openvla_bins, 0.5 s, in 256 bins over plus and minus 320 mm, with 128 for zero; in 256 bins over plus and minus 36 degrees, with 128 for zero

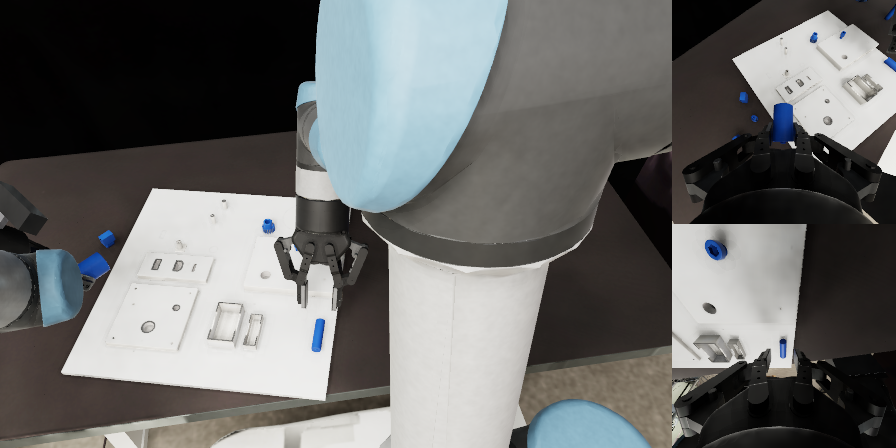R -24 106 784, -4 95 30, 99 7 -10, 37. L -384 75 787, 35 30 89, 75 48 -45, 30. Camera 708, -2 -68 -74

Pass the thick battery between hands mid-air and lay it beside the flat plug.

128 128 128 128 128 128 109 111 145 142 128 128 128 1
